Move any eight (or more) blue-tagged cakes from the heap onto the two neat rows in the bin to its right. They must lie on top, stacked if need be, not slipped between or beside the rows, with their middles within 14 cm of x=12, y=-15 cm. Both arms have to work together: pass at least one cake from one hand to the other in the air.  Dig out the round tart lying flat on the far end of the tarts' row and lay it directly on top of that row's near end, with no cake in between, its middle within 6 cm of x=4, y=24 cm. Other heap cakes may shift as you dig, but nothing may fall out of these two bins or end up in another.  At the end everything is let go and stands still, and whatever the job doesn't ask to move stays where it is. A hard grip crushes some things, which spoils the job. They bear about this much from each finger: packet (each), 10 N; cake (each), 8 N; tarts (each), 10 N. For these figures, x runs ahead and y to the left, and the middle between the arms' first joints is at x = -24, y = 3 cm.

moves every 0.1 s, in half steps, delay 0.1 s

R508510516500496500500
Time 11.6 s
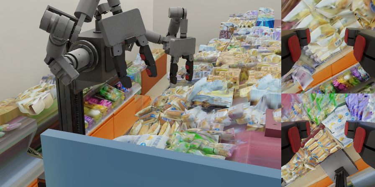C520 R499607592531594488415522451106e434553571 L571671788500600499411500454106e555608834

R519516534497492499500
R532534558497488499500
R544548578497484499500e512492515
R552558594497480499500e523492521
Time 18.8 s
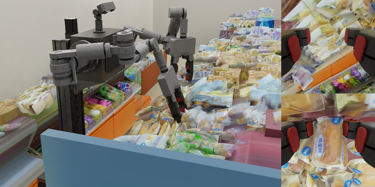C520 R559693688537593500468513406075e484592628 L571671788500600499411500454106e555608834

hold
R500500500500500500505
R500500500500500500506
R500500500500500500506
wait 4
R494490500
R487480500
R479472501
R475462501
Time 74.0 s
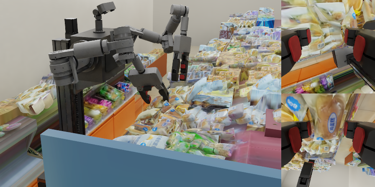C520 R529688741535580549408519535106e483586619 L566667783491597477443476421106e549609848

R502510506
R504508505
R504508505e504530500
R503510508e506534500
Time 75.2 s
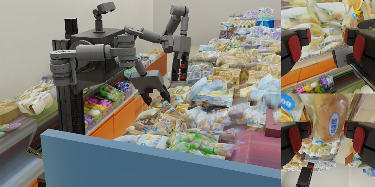C520 R531693744535580549408519535106e484594621 L566667783491597477443476421106e549609848

R500500500500500500470
R500500500500500500470
R500500500500500500506
hold
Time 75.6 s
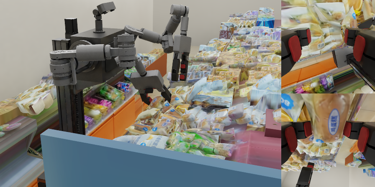C520 R531693744535580549408520535076e484594621 L566667783491597477443476421106e549609848

R500500500500500500507
hold
R500500500500500500505
R500500500500500500506
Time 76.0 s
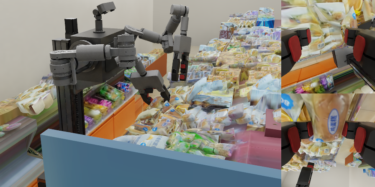C520 R531693744535580549408519535076e484593621 L566667783491597477443476421106e549609848

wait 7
R499486496
R497472492
R496454489
R497442486
R498446488e496484482
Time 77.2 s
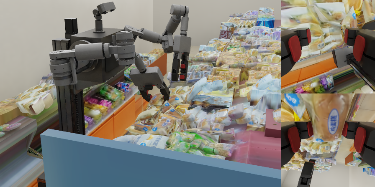C520 R530684742535580549408519535076e483590619 L566667783491597477443476421106e549609848

R498454488e497490486
R498474494
R499496496
hold
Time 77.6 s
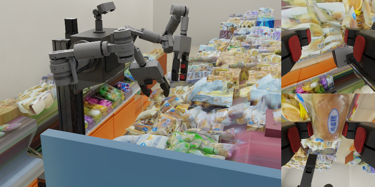C520 R530678740535580549408519535076e483587616 L566667783491597477443476421106e549609848

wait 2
R494498483504500505500
R486496467508500510500
R476494436510502511500
R465494413512502510500
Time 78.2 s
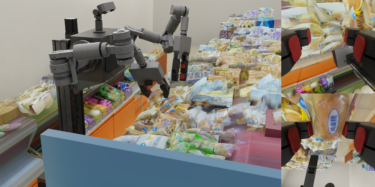C520 R527677733531579553407513536076e480589604 L566667783491597477443476421106e549609848

R458494394515502507500
R456496382515504505500
R455496380515504505500
R455494378514504503500
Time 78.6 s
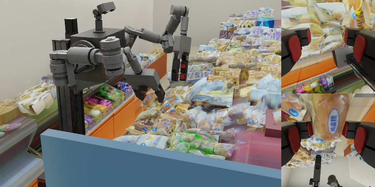C520 R516677709528575560407504538076e466583581 L566667783491597477443476421106e549609848

R457490379513506501500e348218520
R469480360515506499500e347316495
R517466391514516491505e392382512
R502472384515518490505e384446470
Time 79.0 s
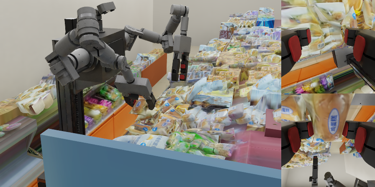C520 R505678692523572565406498535076e443559572 L566667783491597477443476421106e549609848

R483476363515516490500e358494427
R463482343517516489500e320538394
R447482347519512489500e297576390
R442494368517508489500e305600417
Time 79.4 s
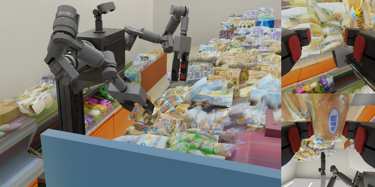C520 R499675664534564569410502543076e418561561 L566667783491597477443476421106e549609848

R449514385511504490500
R462536410506502487500
R470558430503502486500
R485560461500502487500
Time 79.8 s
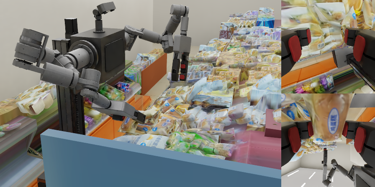C520 R491680646540557572411508544076e391578552 L566667783491597477443476421106e549609848

R491554488498502490500
R496542500498500488500
R500534500495500487500
R500516500497500492500
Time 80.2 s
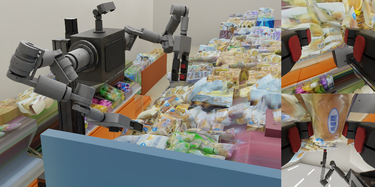C520 R489691642546554570412517544076e385588551 L566667783491597477443476421106e549609848

hold
R500500500500500500528
R500500500500500500528
R500500500500500500505
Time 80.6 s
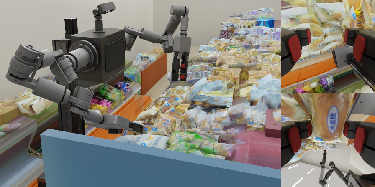C520 R489692642547554570412518544102e385589551 L566667783491597477443476421106e549609848

Re508488499
Re508486499
hold
R495482491500500500505
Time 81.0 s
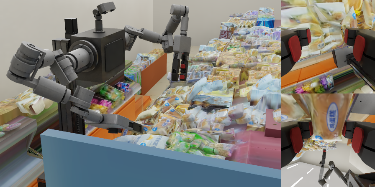C520 R489692643546554571412518544098e385588551 L566667783491597477443476421106e549609848

R489466483
R487442483497496499504
R487422488494492496507
R500442534483474494500e543436501
